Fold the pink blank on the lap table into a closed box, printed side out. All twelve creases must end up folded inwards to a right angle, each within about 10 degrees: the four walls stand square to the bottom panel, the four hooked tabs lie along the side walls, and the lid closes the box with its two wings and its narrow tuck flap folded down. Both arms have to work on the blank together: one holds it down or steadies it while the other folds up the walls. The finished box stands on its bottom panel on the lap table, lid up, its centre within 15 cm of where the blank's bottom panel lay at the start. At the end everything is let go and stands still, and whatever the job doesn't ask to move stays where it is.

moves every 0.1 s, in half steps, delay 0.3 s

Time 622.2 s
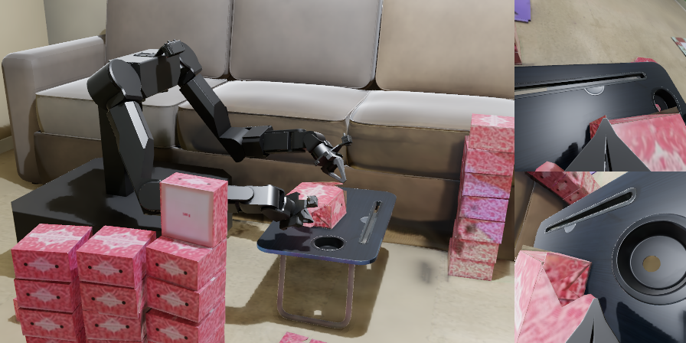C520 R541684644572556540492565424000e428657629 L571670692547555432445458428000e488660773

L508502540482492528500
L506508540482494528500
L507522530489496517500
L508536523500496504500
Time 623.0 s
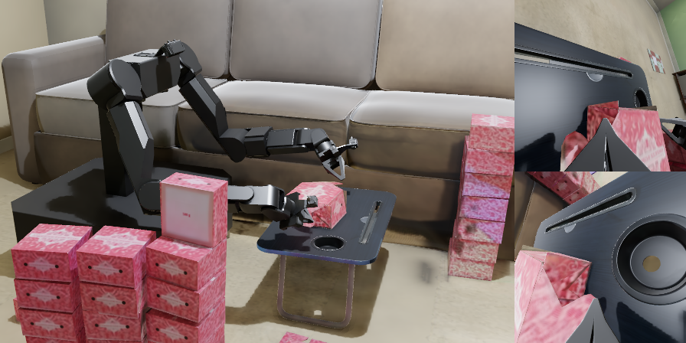C520 R541684644572556540492565424000e428657629 L571674700536552422463431437000e486662775

L500522504
L500518500
L499518498
L497520497
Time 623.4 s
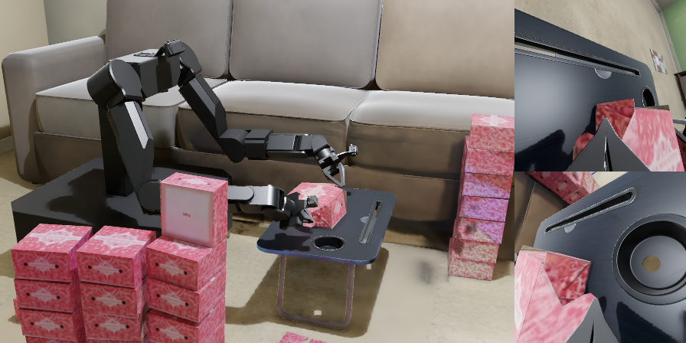C520 R541684644572556540492565424000e428657629 L571679700536552422464431437000e485662775

L497522497
L495520498
L496514501
L498508501
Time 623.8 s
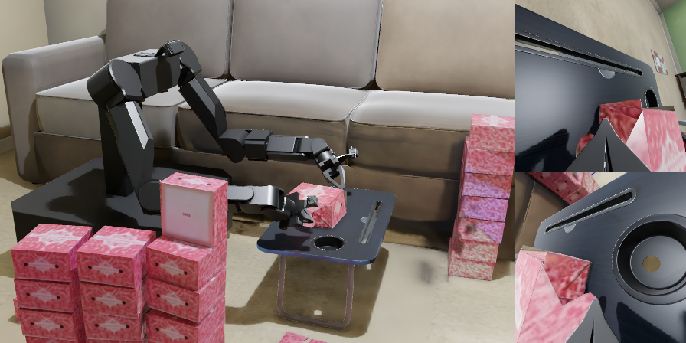C520 R541684644572556540492565424000e428657629 L572681701537552423464431437000e485662775

L500506500
L500506500
hold
hold
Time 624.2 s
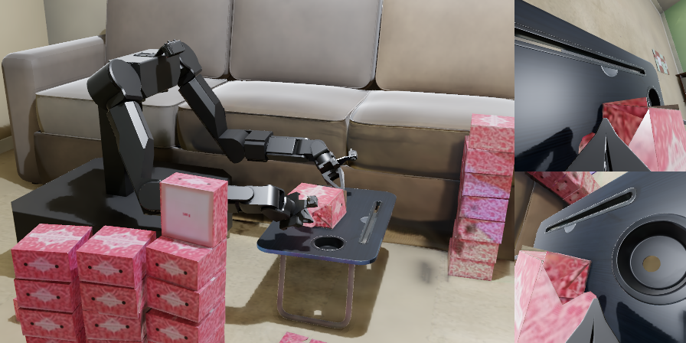C520 R541684644572556540492565424000e428657629 L571683700536552423464431437000e485662775

hold
hold
R487504517 L499490509501498502500
R477508536 L498482518503498503500
R478510544 L484490531
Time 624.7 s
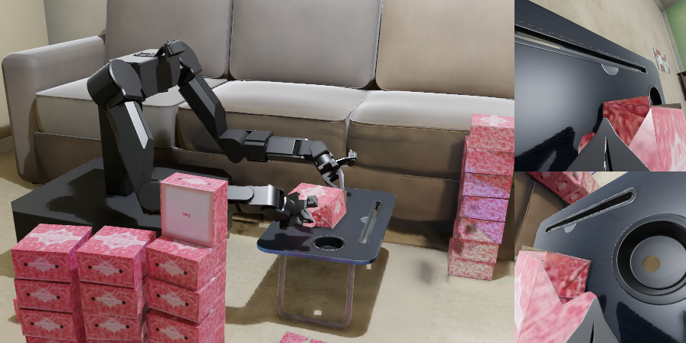C520 R541684644572556540492565424000e428658629 L571684700536553423464432436000e485663775

R484514542 L472500545
R498510535 L469522533
R502508533 L482524509
R507514542 L486508484
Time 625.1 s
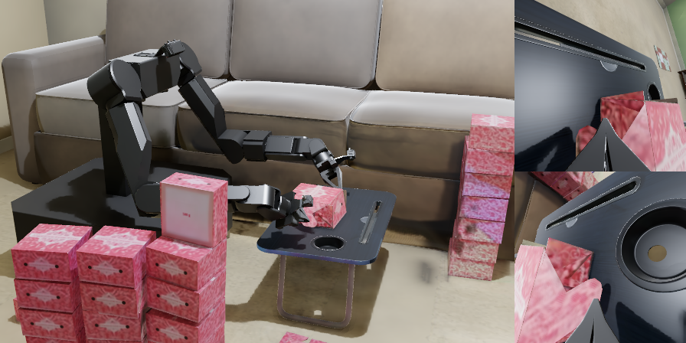C520 R538685647573556540491565425000e425660630 L568683702535555424464433435000e484664776

R510516550 L484508480
R508516550503496503500 L482508481
R508512546 L482502479
R510508539 L487496481
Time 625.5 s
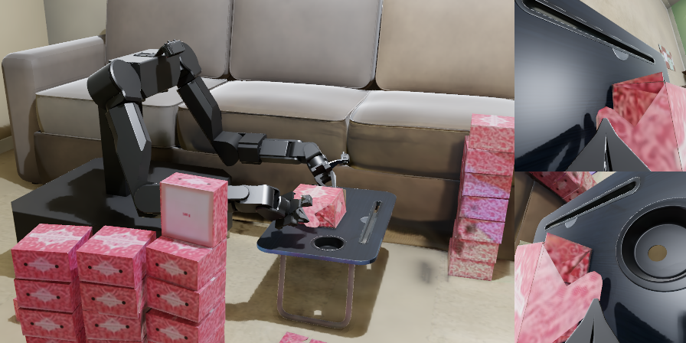C520 R539686648574556538491564424000e425660631 L565688705536555425466433434000e479667779

R511506541 L486496480
R510506539 L487496481
R509506537 L487496483
R511504536 L487494483
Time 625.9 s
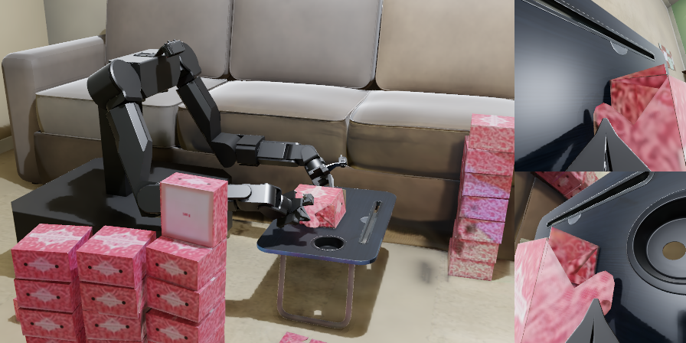C520 R540687653573556539491564424000e427661633 L563690702536555425465433434000e478668777

R512504538 L486492480
R511504536 L487492481
R508502529 L490492489
R506502523 L493494494
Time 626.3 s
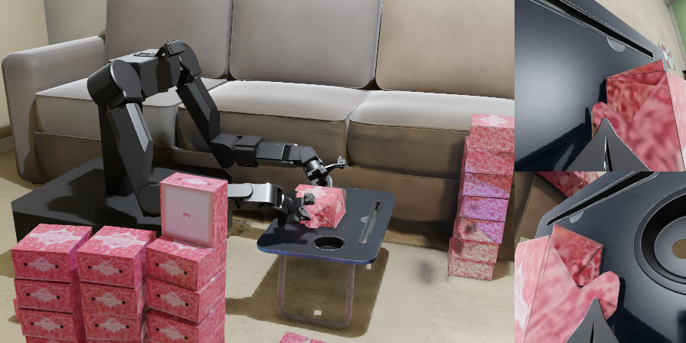C520 R540687655573556539491564424000e427662634 L561690700536556425466433434000e477668776

R508502521 L496496495
R506502523 L497496497
R506502523 L497496497
R507500519 L496496495
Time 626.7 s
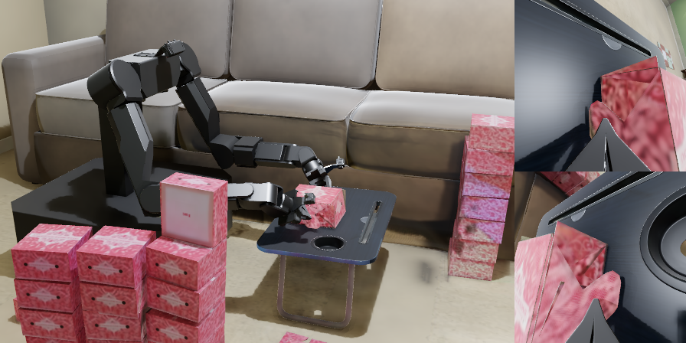C520 R541687656573556539491565424000e428662635 L560690699536555425465433434000e476669776

R505500509 L497496497
hold
hold
hold
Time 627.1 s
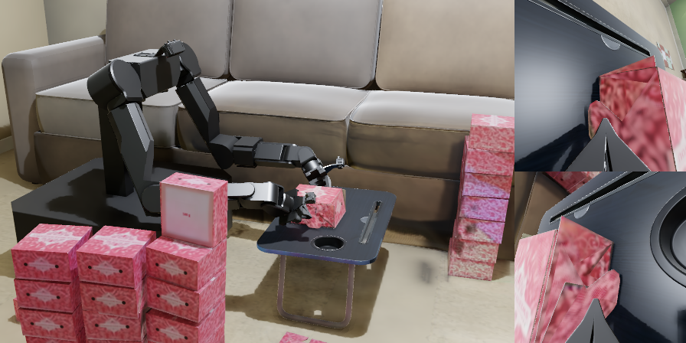C520 R541688659572556541491565425000e429662636 L560689698536555424465433435000e476669775

hold
hold
hold
R502500506 L498500494
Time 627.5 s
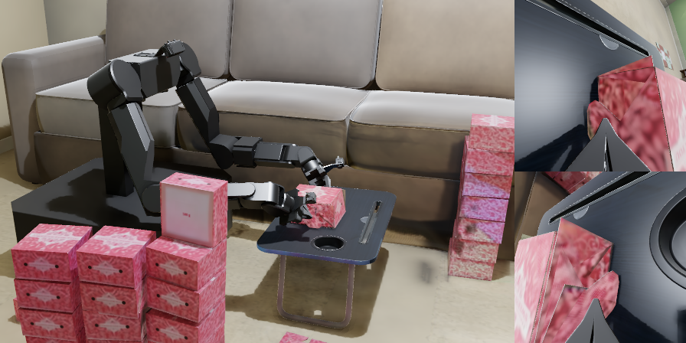C520 R542688659572556540492565424000e429662636 L560689698536555424465433435000e476669775

R504500511 L496502489
R503500509 L496502489
R503500508 L494502489
R502500506 L497502492
R502500506 L497502492
R503500508 L495502491
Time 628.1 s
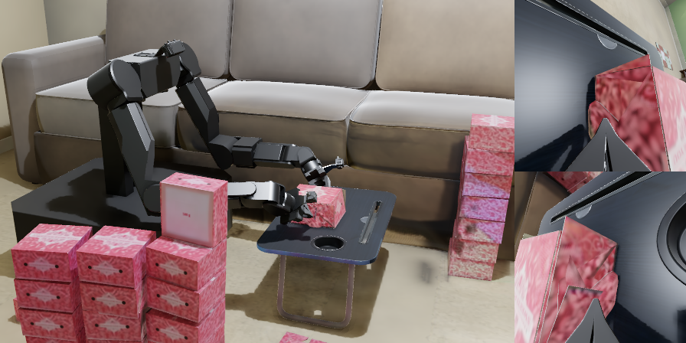C520 R542688660572556541492565424000e430662637 L559689697536555424465433435000e476669774

R501500504 L496502495
L499500496
hold
hold
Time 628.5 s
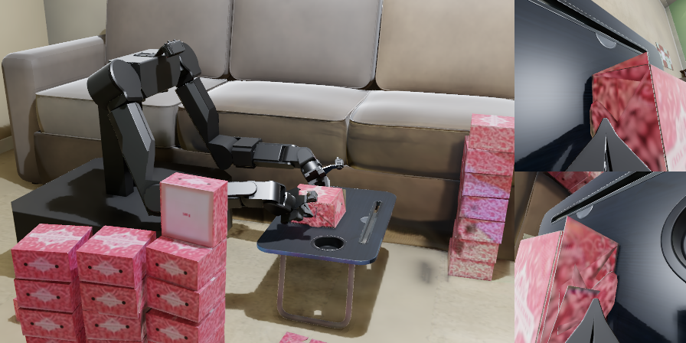C520 R543688661572556540492565424000e430662637 L559689696536555424465433435000e476669774

R501500502
R502500506 L499500498
R503500508
R503498508
R501500504
hold
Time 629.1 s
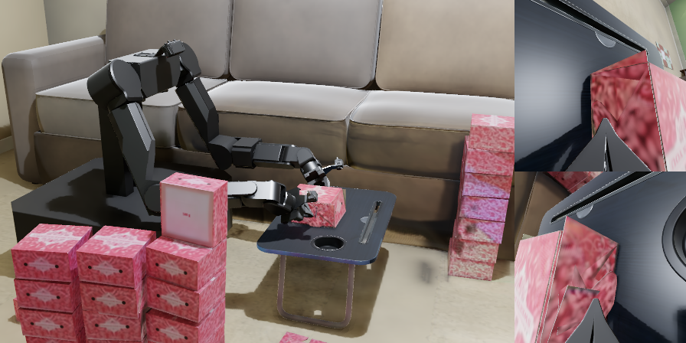C520 R543688662572556540492565424000e430662638 L559689696536555424465433435000e476669774

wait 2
R500502496498502501500 L505502502504496499500
R502506489494506502500 L509504507506492498500
R496500484494504502500 L507496512
R491490486 L504490518
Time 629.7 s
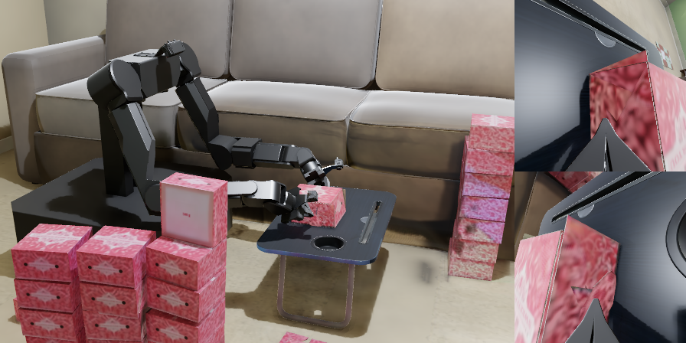C520 R543688662572557540491565424000e431663638 L559690696537556426466434433000e476669774

R480466482491498493500 L505472526505498490500
R473448478485494488500 L507454530509498484500
R466438472479492484500 L508442527510500481500
R459452470478494487500 L513440529511500479500
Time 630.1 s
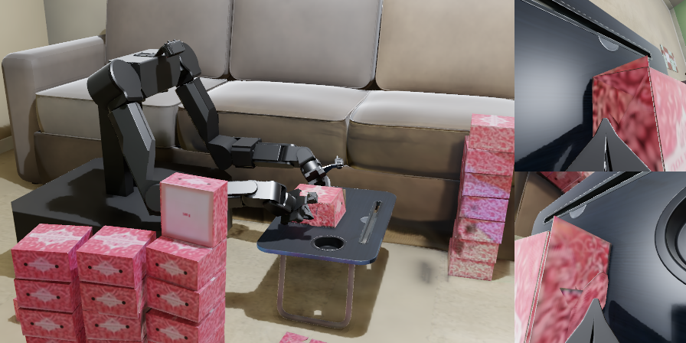C520 R543688661572558537489563423000e430662637 L560688697539556427466435432000e475669774

R461468493479492489500 L515446512514500474500
R469474507477490489500 L519450495517500470500
R473478519477490489500 L518452479517502470500
R473478514476492487500 L523444477518500468500
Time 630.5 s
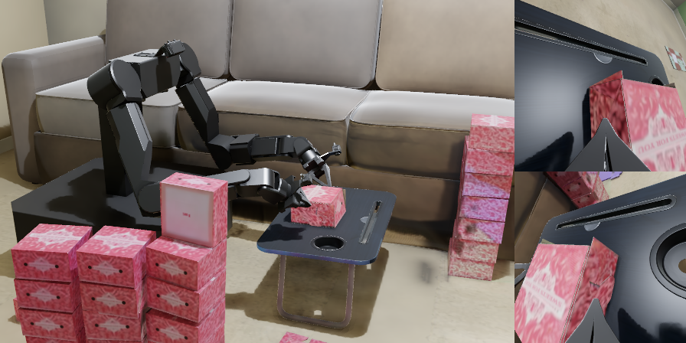C520 R540676657577555532498552415000e427661633 L561679700547556432459446427000e476669776

R471482515478490487500 L527452463516500469500
R471486515479490489500 L524470449516502469500
R474498522474490486500 L521490446518502472500
R479506529473490484500 L516504445515502477500
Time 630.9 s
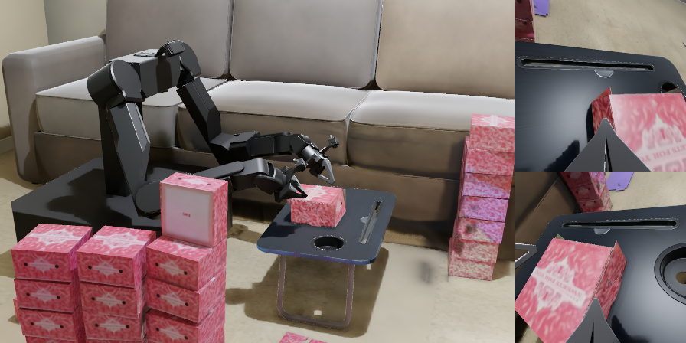C520 R537670662580553528509536407000e425661631 L564671696561553441449470420000e479667774

R478516527483490494500 L513504465510500486500
R480516520485492495500 L518508480510500488500
R483510517482494492500 L522508485512498485500
R480512522483492494500 L520510484510498488500
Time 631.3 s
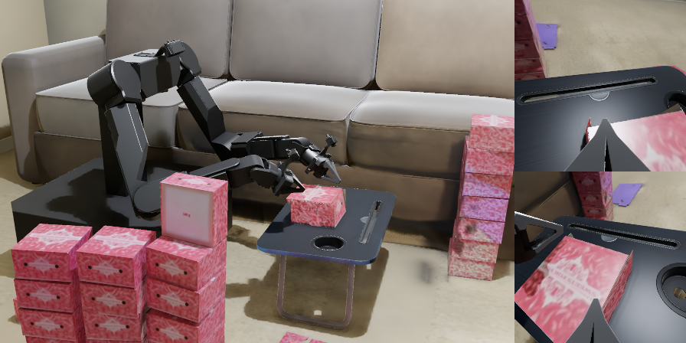C520 R536669668583549525517519403000e424660630 L566670686569547445444487418000e483664769

R481514518487494494500 L513506484507500491500
R484514510490496495500e484510504 L511502494
R486518509490496497500 L511496502
R487518511495496498500 L512492504
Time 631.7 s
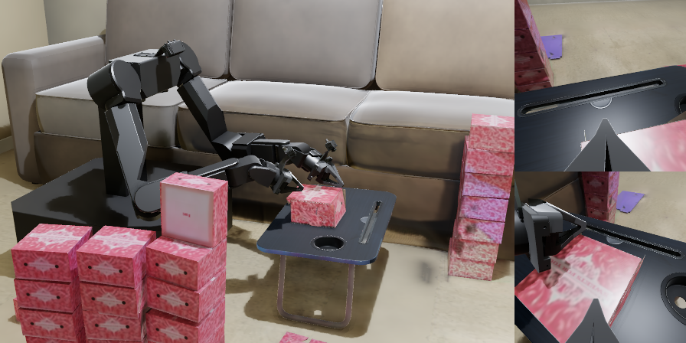C520 R536669671586546522521507403000e424660630 L569672683574544449444497417000e484663767

R491518516493494498500 L512492504
R491518516493496498500 L510492505e515488507
R491514510 L510494505e515488507
R490512508 L506494500
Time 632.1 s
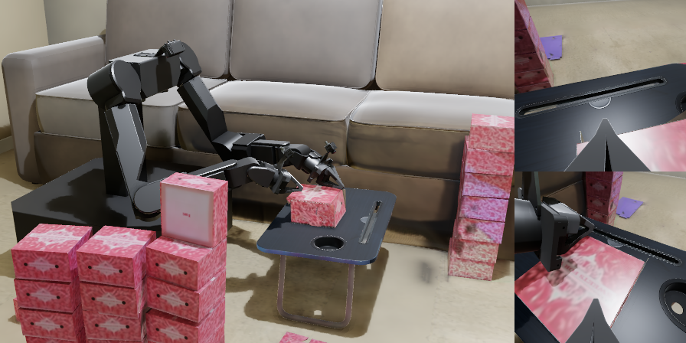C520 R536670673587544521525498403000e424661631 L569673683574544449444498417000e484662766

R491512505 L510502511
R491512505 L508504510
R491512503 L505500507
R491512503 L503496503
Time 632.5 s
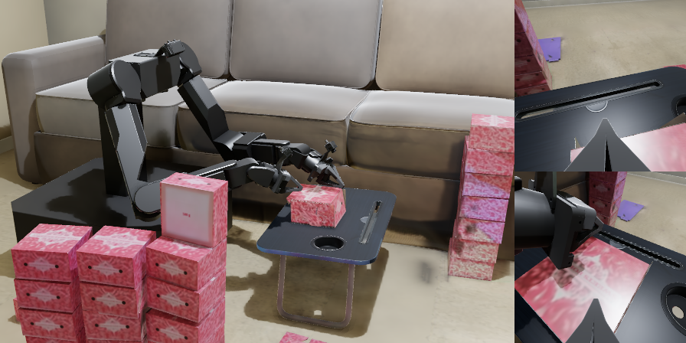C520 R536670674588543521525496403000e424661631 L569671681574543448443498418000e485662766

R491510503 L500498500
R494504502
hold
hold
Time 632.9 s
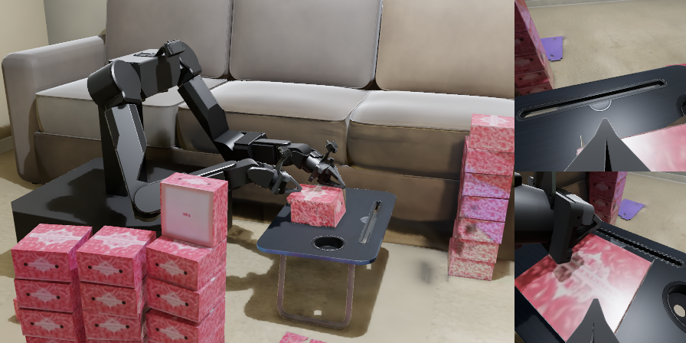C520 R535672675587544522526497403000e424661631 L570672682574544449444499417000e486661766

hold
R496504500 L499506498
R494506500 L499514498
R496508500 L497516499
R496508500 L497520499
R497508499 L497520499
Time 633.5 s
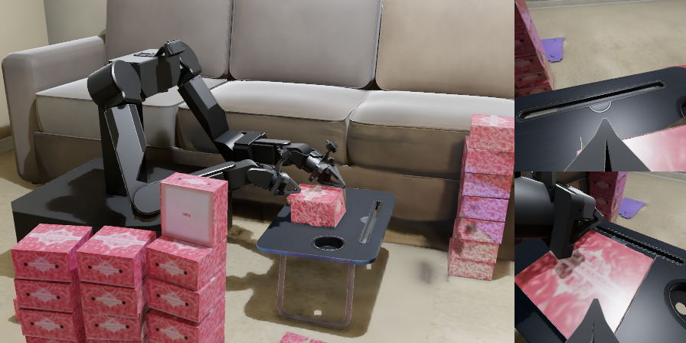C520 R534672675587544522526497403000e423662631 L570672682574543449444498417000e486661767

R497512499 L496522500
R497512499 L495520498
R499510498 L495520498
R499512498 L493520498
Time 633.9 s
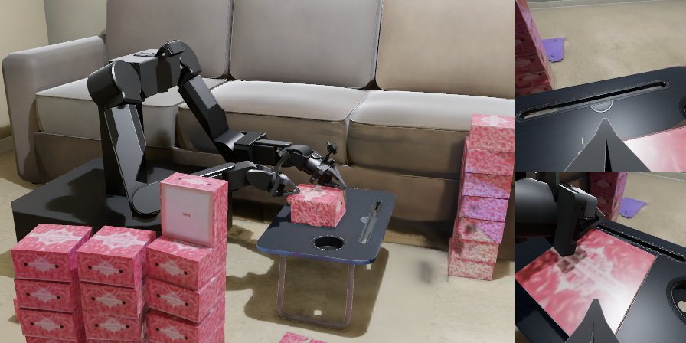C520 R534673675587544522526497403000e422662632 L570673683575542449444499417000e486661767

R499514496 L493518498
R499514496 L492514496
R499512498 L492514496
R501510497 L492514496
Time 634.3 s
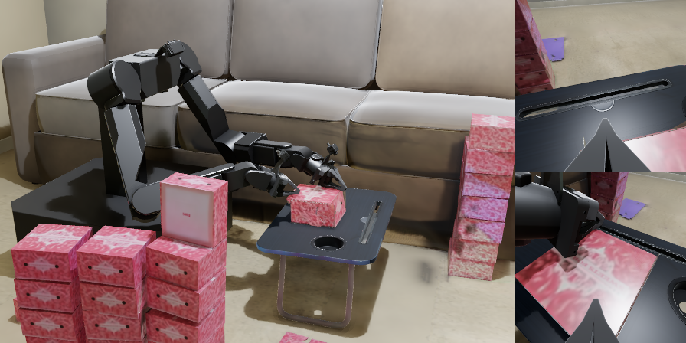C520 R534674675588543522526497403000e422662632 L571674683575542449445499417000e486661767

R499510498 L492514496
R501508497 L495510498
R499508498 L496506500
R499506498 L497506499
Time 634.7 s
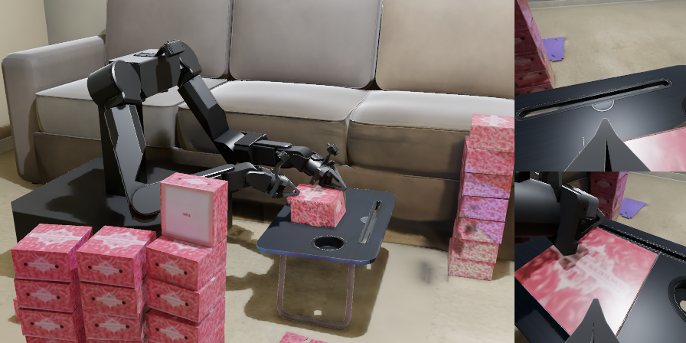C520 R534674675587543522526497403000e422662632 L571674683575543449445499417000e486661767

L497504499
L498504501
hold
hold
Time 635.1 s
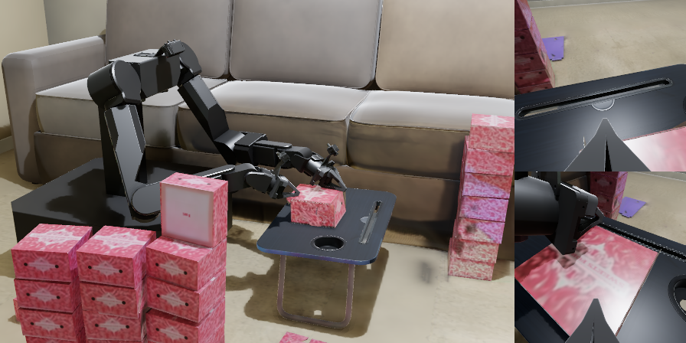C520 R534675675587544522526497403000e422663632 L571675683575543450445499417000e486661767

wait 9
R502502499 L500504500
L500506500
R500504500 L500508500
L501510502
L501510502
L499510503
L499510503
L501510502
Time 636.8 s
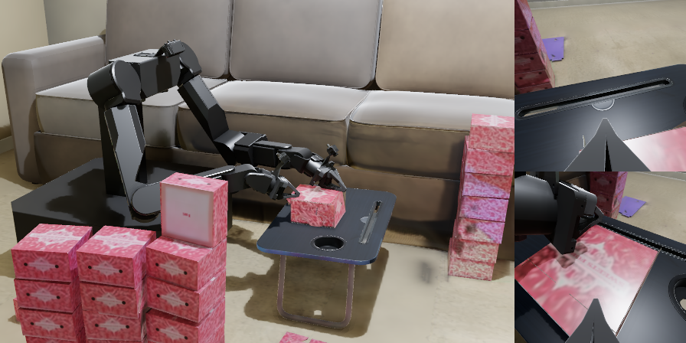C520 R534676675587544522525497403000e422663632 L571675683575542449445499417000e486662767

L500508500
L498508501
L499508503
L501508502
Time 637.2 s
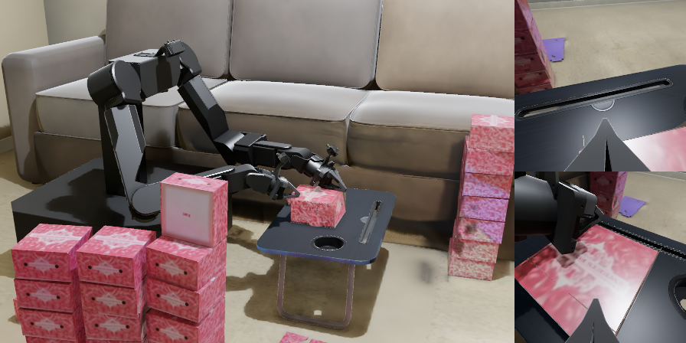C520 R534676675587544522525497403000e422663632 L571675683575542449445499417000e486662767

L501508502
L501508502
L501508502
L501506502
L501506502
L501506502
L500506500
L503506501
L504506500
L506506500
L508506499
L509506501
L509506501
L511506500
L510506498
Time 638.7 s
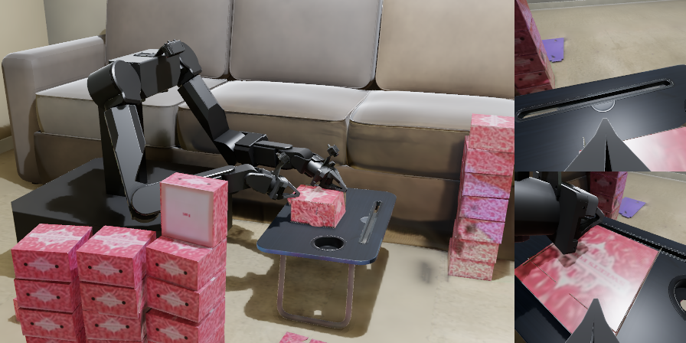C520 R534675675588543522525497403000e422663632 L572675683575542449444499417000e486661766

L509506501
L506506500
L505506502
L504506500
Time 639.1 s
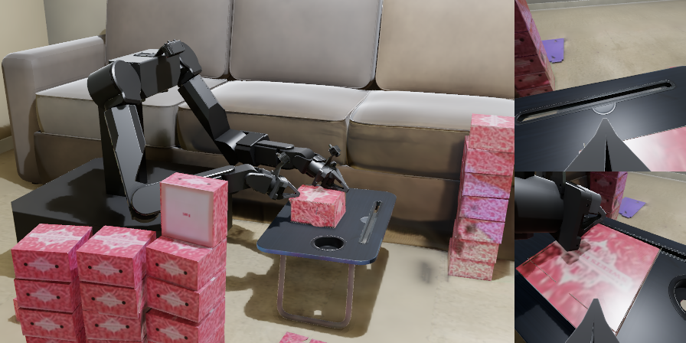C520 R534675675588543522525497403000e422663632 L573675682575542449444499417000e487660766

L505506502
L503506503
L503506501
L503506503
L503506503
L503506503
L503506503
L503506503
L503506503
L503506503
L503506501
R500498500 L503506503
R500496500 L503506503
R500494500 L503504501
R500490500 L503504503
R500486500 L503502503
R501480502 L503500503
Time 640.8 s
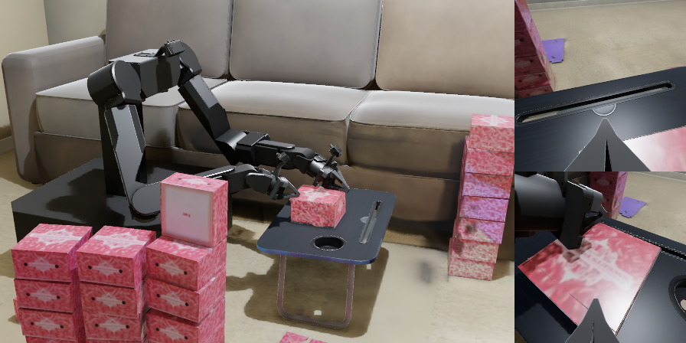C520 R534676675587544522526497403000e422663632 L573675682575542449444499417000e487660765

R501474502 L503498503
R500470500 L503496503
R500464500 L503494503
R499458498500498494500 L503490501
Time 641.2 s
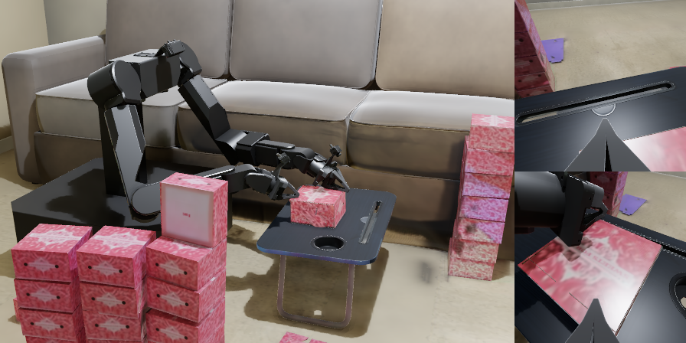C520 R533676675586546521526497403000e422663632 L573675682575542449444499417000e487660765

R495452498500498494500 L503486501
R492448490500500494500 L502482499e511492507
R486442486499500492520 L502478499e511492507
R480446480499500492520 L500474494
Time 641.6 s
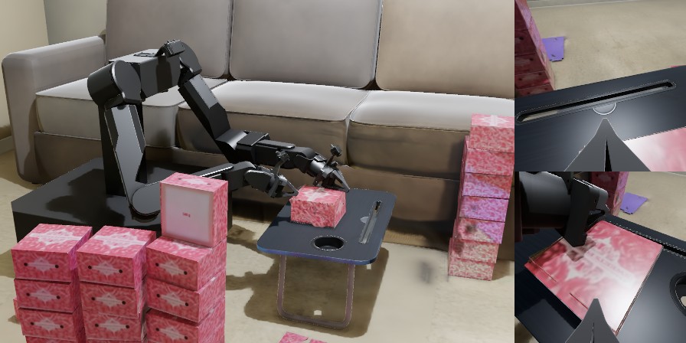C520 R532674677585547522526497404000e422662632 L573675682575544450445499417000e488660765

R472454476500502494534 L503470497
R466460478499502496522 L505464496
R466464483498500494527 L505460496498502494500
R470462481500500494517 L507452495497502492500
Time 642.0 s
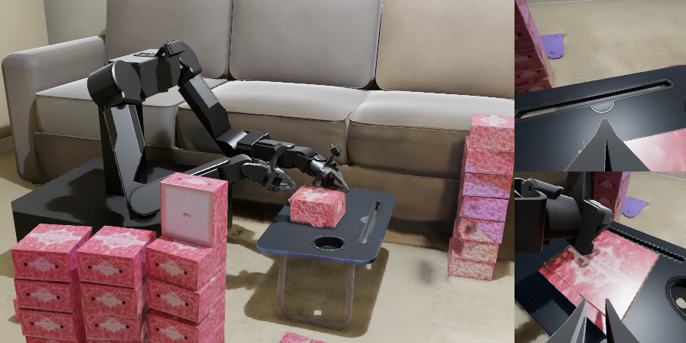C520 R529668676586546522526497404023e420662630 L572675682574545450445498417000e488659765

R476468481499500496509 L509444495497500492500
R481472483 L509438497497500492500
R488476485500500494500 L504432499497502491500
R493480486 L503420503496502489500
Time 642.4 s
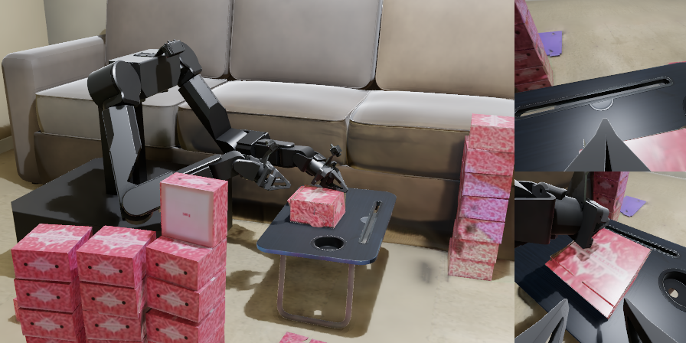C520 R523665675586546522527497404054e416662628 L571675682573548450444498417000e488659766

R497484486 L489412517493500488525
R499480485 L474412527493500488525
R499480485 L460422536493502488537
R497480486 L457440539494502489523
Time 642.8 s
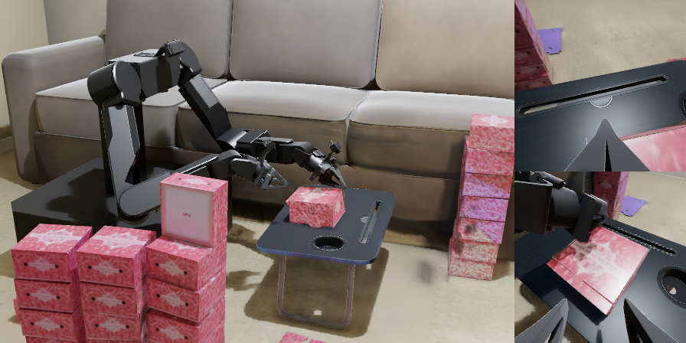C520 R522665675586546523527498404054e414662627 L570670684572549451445498417008e488660768

R498484490 L466444534493500488511
R500488496 L483442517493500488500
R501492497 L484448514494502489511
R501494497 L485452518494500489511
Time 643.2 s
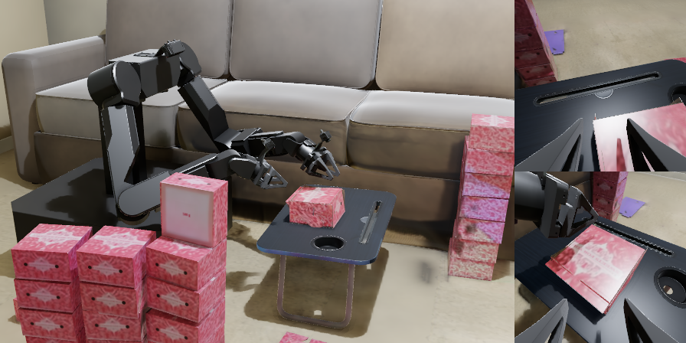C520 R521664673586545522526497404054e414661627 L562665690572549450444498417044e485663774

L484458521495500491506
L487460516495500491500
L492454514494500489500
L492458514495498491500
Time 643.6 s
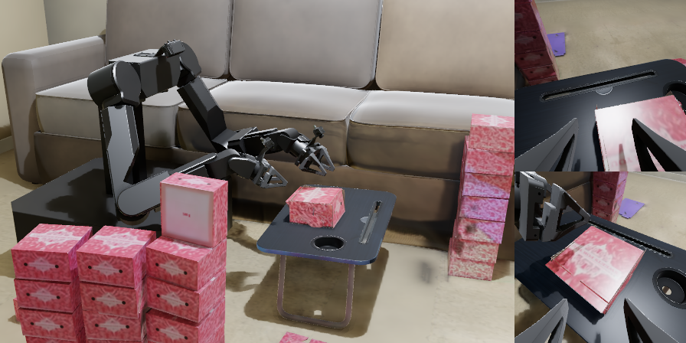C520 R521663673587545522526497404054e413661626 L558664693572548450443498418055e482664778

L492460514495498491500
L491460512495500491500
L495460515495500491500
L500460511495498491500
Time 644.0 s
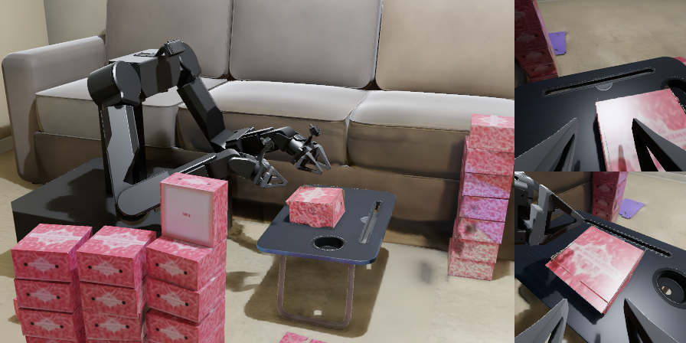C520 R521663673587545522526497404054e413661626 L555662695572547449443498418055e481666780

L503462508495498491500
L504462505495500491500
L504462505495500491500
L506462504495498491500
